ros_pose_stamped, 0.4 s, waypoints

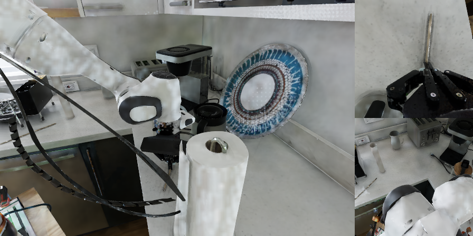R 497 -225 19, 2 0 -100, -48 88 -1, 4. Camera 145 -569 514, 65 56 -51, 64 -76 -2
pose: {position: {x: 0.4975, y: -0.2253, z: 0.0193}, orientation: {x: -0.247, y: 0.969, z: -0.002, w: 0.009}}
gripper: {position: 0.0044}

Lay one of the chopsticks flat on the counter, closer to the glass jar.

pose: {position: {x: 0.4965, y: -0.2246, z: 0.0251}, orientation: {x: -0.247, y: 0.969, z: 0.000, w: 0.010}}
gripper: {position: 0.0439}
